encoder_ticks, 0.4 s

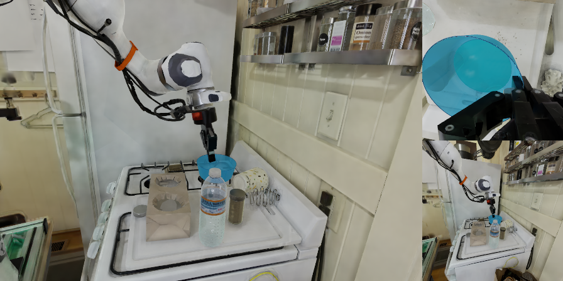R joints 6 8 5 -119 -19 129 34, 589 59 205, 10 -24 -97, 22 95 -21, 3. Camera 265 -541 501, 44 83 -33, 89 -45 5
2117,2145,2100,699,1827,3517,2434,3

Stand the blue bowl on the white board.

2127,2184,2095,649,1781,3607,2493,0
